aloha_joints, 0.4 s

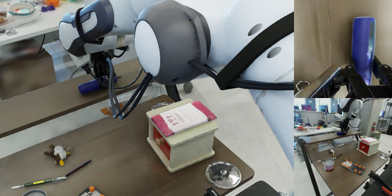R joints -4 63 0 -61 1 136 84, 827 -54 147, 22 1 -98, 98 3 22, 34. Camera 23 259 732, 68 -41 -60, -51 -86 0
[-0.071, 1.094, -0.004, -1.057, 0.020, 2.375, 1.471, 0.38]

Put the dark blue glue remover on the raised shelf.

[-0.070, 1.094, -0.009, -1.055, 0.019, 2.370, 1.470, 0.00]
